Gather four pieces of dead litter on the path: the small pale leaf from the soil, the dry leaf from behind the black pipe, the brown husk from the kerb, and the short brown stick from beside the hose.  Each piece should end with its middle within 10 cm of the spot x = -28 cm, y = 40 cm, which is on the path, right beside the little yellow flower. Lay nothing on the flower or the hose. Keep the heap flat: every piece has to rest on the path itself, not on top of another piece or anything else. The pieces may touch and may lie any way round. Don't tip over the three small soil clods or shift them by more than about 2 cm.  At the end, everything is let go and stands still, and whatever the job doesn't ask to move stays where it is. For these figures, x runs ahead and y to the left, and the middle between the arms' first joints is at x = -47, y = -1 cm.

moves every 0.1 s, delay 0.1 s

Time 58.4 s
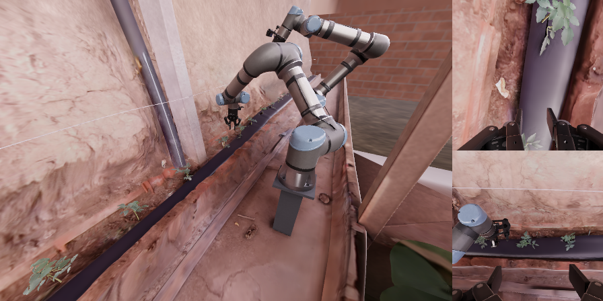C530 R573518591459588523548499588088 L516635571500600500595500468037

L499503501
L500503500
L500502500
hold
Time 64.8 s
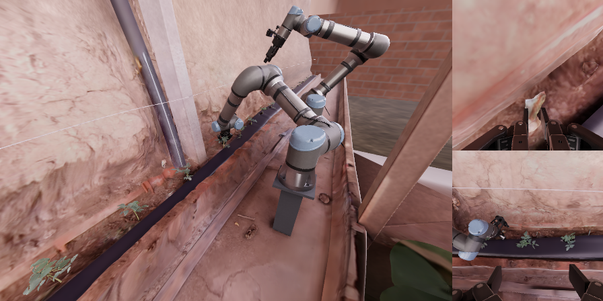C530 R573518591459588523548499588088 L498670577489597520594504535020

L500500500500500500481
L500500500500500500481
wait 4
L501494499
L503488499
L504483498
L504480498
L505478498
L505476497
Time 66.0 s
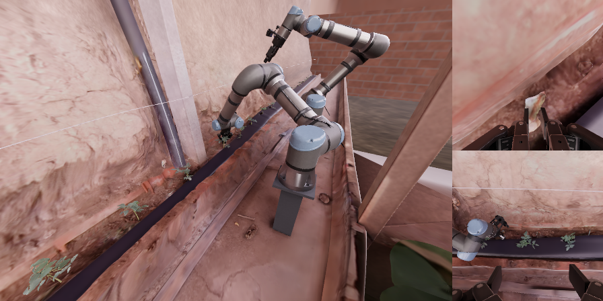C530 R573518591459588523548499588088 L499667577489597519594504534019

L505475497
L505476497
L505476497
L505476497
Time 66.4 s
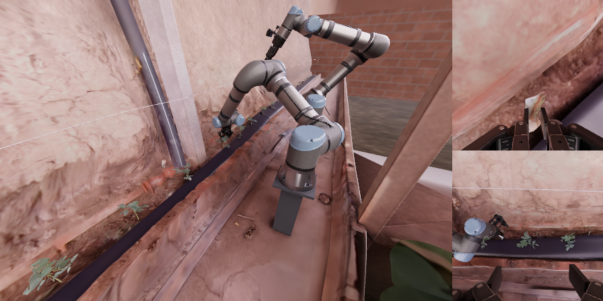C530 R573518591459588523548499588088 L500661576489597519594504534019

L505475497
L505477498
L504482498
L502488499
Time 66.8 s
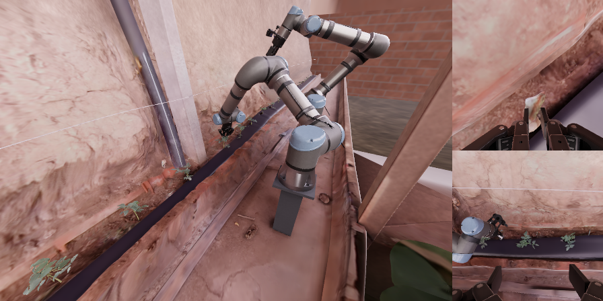C530 R573518591459588523548499588088 L501657575489597519594504534019

L501492499
L501495500
L500497500
L500498500
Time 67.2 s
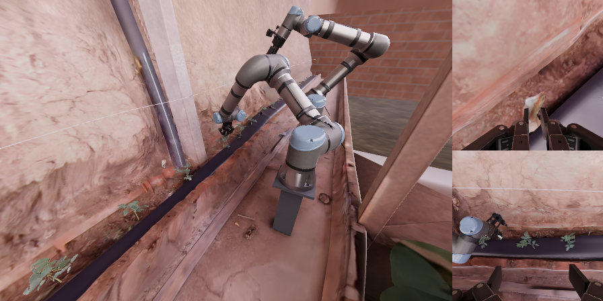C530 R573518591459588523548499588088 L502655575489597519594504534019

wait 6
L506490494500499499490
L522466480499495498490
L543437458498490496490
L562415437498486495490
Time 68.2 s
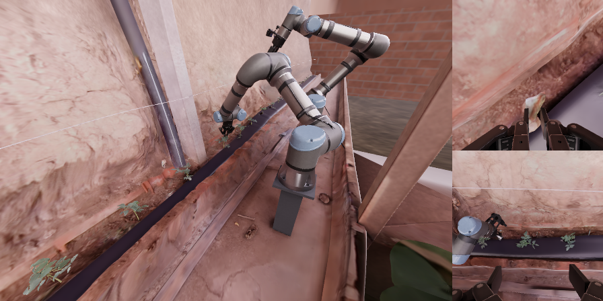C530 R573518591459588523548499588088 L503651573489598519593503536019

L554428444498487496490
L558430437498487496490
L549446446498489497490
L536462459498492498490
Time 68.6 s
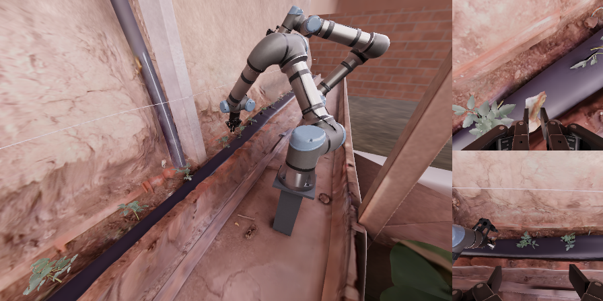C530 R573518591459588523548499588088 L518631558491598516588500547019

L523477473499495499490
L513488485
L506495493
L503498497
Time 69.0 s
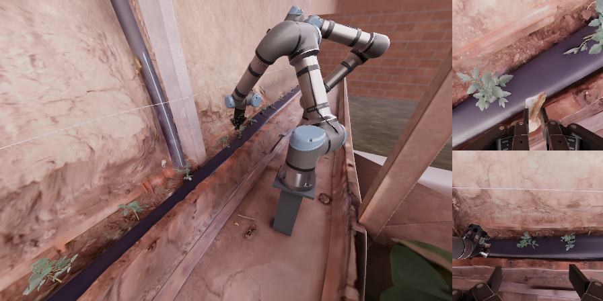C530 R573518591459588523548499588088 L523626552491599515586500550019

L501499499
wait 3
L503497493499498499490
L512488474498494498490
L526477446497487496490
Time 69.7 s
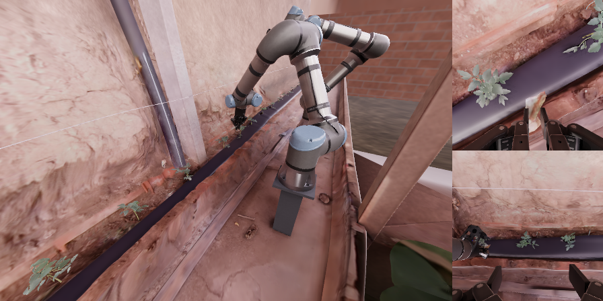C530 R573518591459588523548499588088 L524625550491599515586500551019

L543467413496479494490
L559463384495472493490
L550471402495477494490
L560476388495474493490
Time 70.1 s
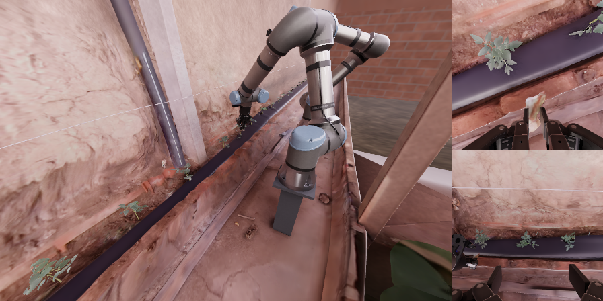C530 R573518591459588523548499588088 L533618533494599510577498563019

L566484380494472493490
L553490404495478495490
L557497400495477495490
L553503409495479496490
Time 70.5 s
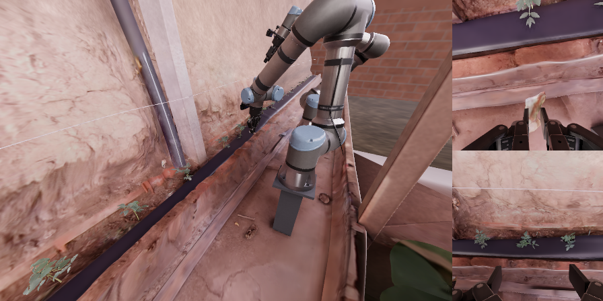C530 R573518591459588523548499588088 L546613506497600505562498578019

L545505423495482497490
L532505445497487498490
L519504466498492499490
L510502482499496499490
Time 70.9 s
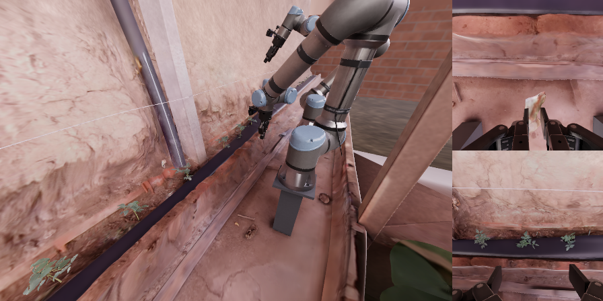C530 R573518591459588523548499588088 L557613487500600501550500587019

L504501492
L502501496
hold
hold
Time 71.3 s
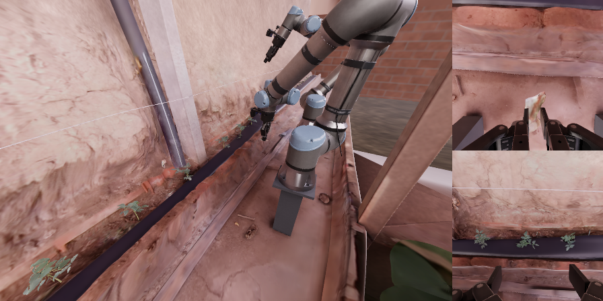C530 R573518591459588523548499588088 L559614484500600500548500588019

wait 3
L497501501500499500490
L490504500500497500490
L479510498499494500490
L465517495499490499490
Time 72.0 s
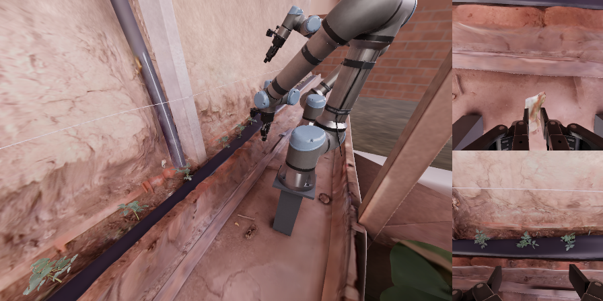C530 R573518591459588523548499588088 L558614484500600500547500588019

L450525490499487499490
L437532483499483499490
L425540475499479498490
L417546464499475498490
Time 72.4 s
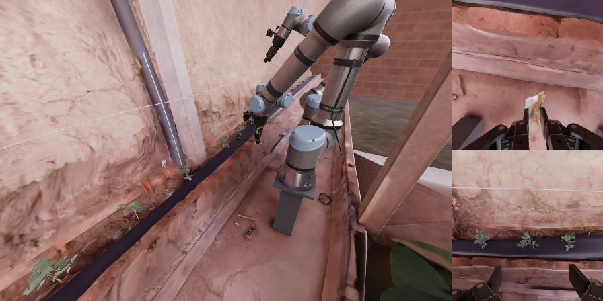C530 R573518591459588523548499588088 L547620482501600499537500593019

L411552452499472497490
L409556439499470497490
L410560426499467496490
L433547439499475497490
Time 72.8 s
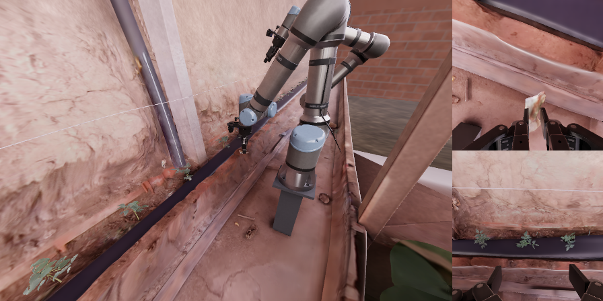C530 R573518591459588523548499588088 L523633470504600499512501599019

L438549429499473497490
L444552419500472497490
L447557405500468496490
L454562393501465496490
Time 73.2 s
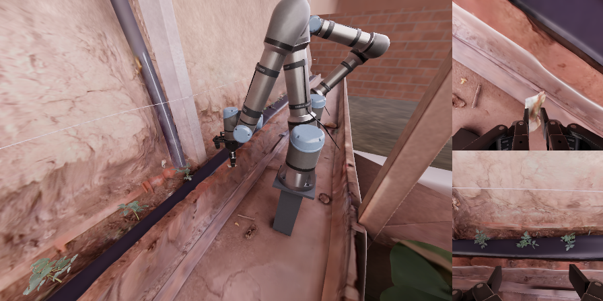C530 R573518591459588523548499588088 L509644455507600499492501600019

L468548414501472497490
L479548411501471497490
L489548409501471497490
L497550403502468497490
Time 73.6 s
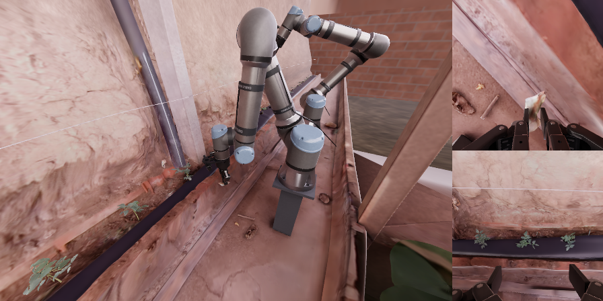C530 R573518591459588523548499588088 L499658430510600503464501593019

L507552401502466497490
L516550404503466497490
L524547411503467497490
L530542421503468498490
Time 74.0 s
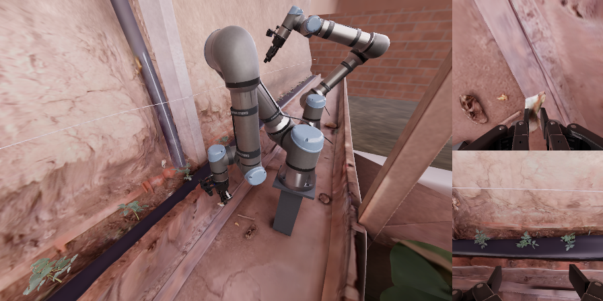C530 R573518591459588523548499588088 L499669409511599507442501581019

L533537432503470498490
L534532443503473498490
L533527454502476499490
L529522464502480499490
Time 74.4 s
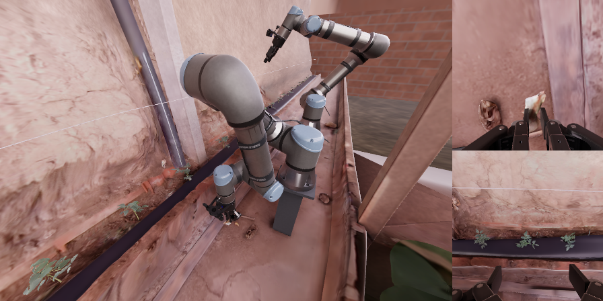C530 R573518591459588523548499588088 L507679390510599512422500562019

L524518473502484499490
L518512481501489500490
L512508489501493500490
L507504494500496500490
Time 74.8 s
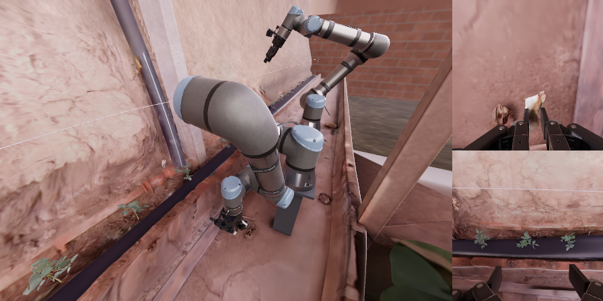C530 R573518591459588523548499588088 L513683383509599515414500552019

L504502497
L502501499
hold
hold
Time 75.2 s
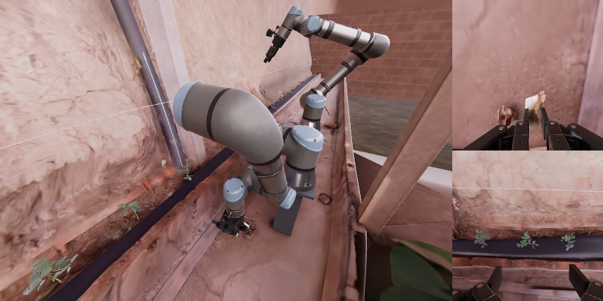C530 R573518591459588523548499588088 L513684383508599515413500550019

hold
L501506500
L502512500
L502513500
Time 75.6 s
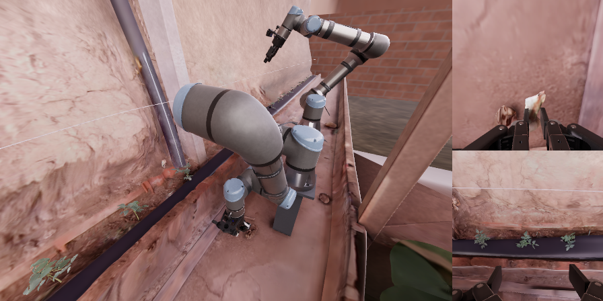C530 R573518591459588523548499588088 L514684383509599515413500550019

L502517500
L503519500
L502518500
L502516499
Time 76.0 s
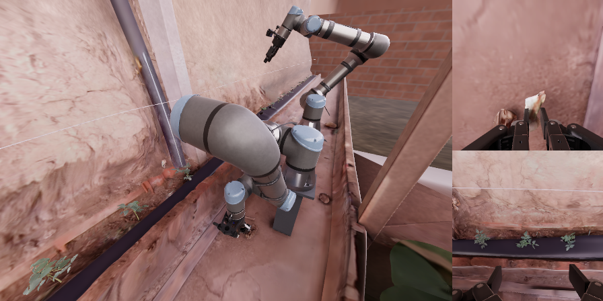C530 R573518591459588523548499588088 L515688383509598515413500550019

L501515499
L500510499500501500522
L499507499500501500522
L499504499500501500522
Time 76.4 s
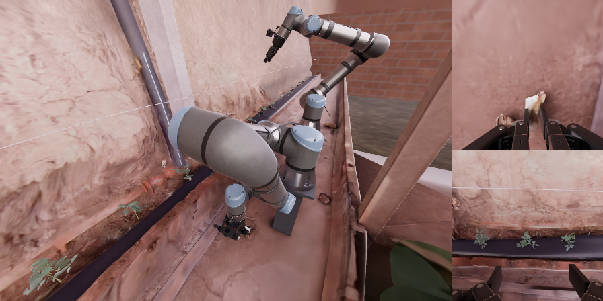C530 R573518591459588523548499588088 L515691383509598515413500550019

L499502499500500500522
L499501500500500500516
hold
hold
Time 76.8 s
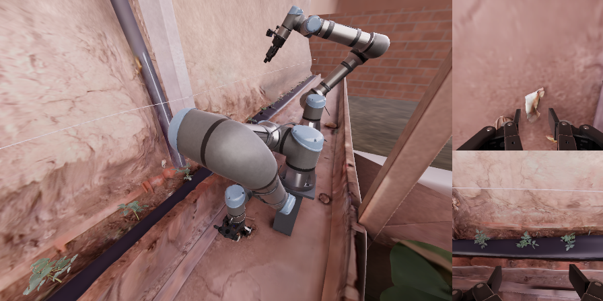C530 R573518591459588523548499588088 L515692383509598515413500550041

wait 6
L500494499
L500488499
L500482499500500500495
L500478500500500500495
L500476500500500500495
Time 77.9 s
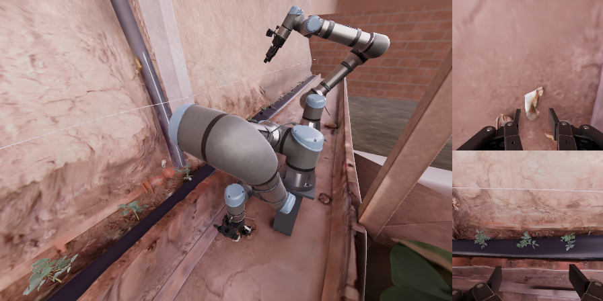C530 R573518591459588523548499588088 L515690383509599515413500550041

L500475500
L500477500
L501483500
L501489500
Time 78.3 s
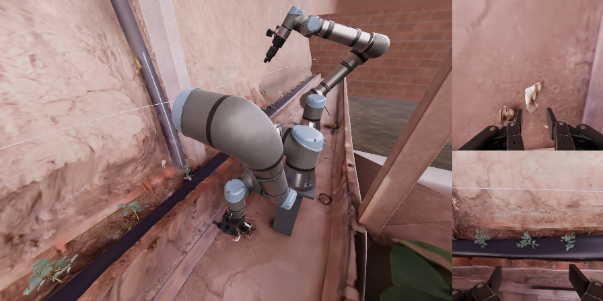C530 R573518591459588523548499588088 L515684382509599515413500550036

L501494500
L501497500
hold
hold
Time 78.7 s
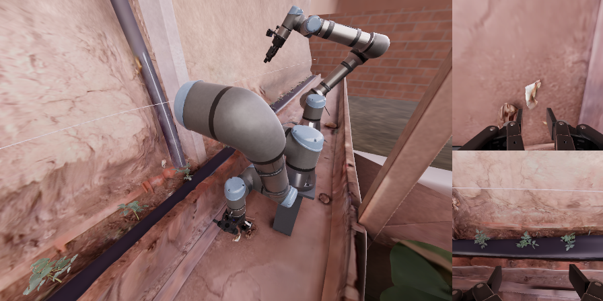C530 R573518591459588523548499588088 L515682382509599515413500550036

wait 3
L498500500501502501500
L491498499501505503500
L482496498502510505500
L469492497502516509500
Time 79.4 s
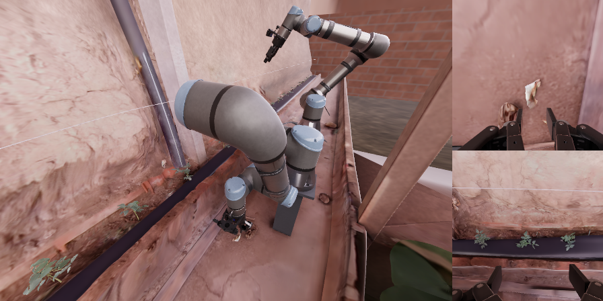C530 R573518591459588523548499588088 L514682383508598515414499551036

L456488496503523513500
L443482497503530516500
L432475498503537520500
L423467500503542523500
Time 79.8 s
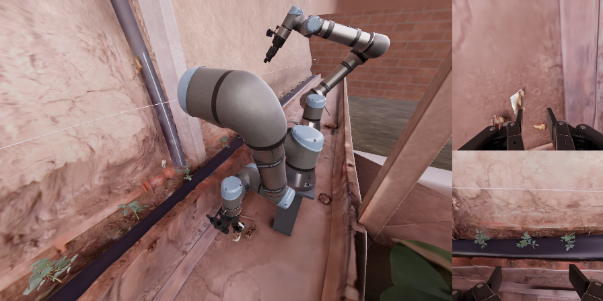C530 R573518591459588523548499588088 L503679382501599517428489568036

L415458503502547526500
L410448508502550528500
L407438513500553530500
L406429519499555531500
